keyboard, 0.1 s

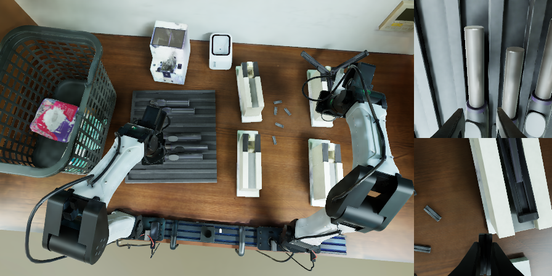R 397 750 348, 13 92 38, 96 -3 -26, 9. L -160 830 206, 2 100 9, -2 -9 100, 24. Camera 897, 1 95 30, 100 -1 0

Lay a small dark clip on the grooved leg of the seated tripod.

R> d9 r4 w8 q2 x9 L> x1
